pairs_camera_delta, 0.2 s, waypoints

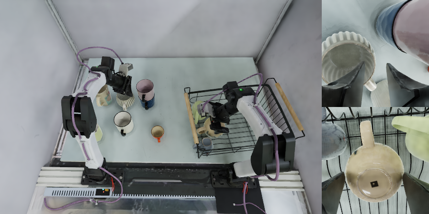R 252 78 928, -46 46 76, -5 -87 50, 85. L -171 -73 1047, 53 15 83, 79 25 -55, 31. Camera 966, -3 -51 -86

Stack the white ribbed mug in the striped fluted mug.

R: position x=+10 y=+6 z=+3 rotation rx=-1.0 ry=+2.2 rz=-2.2 | L: position x=-24 y=+12 z=-50 rotation rx=+1.7 ry=-2.3 rz=+7.7 grip=+1
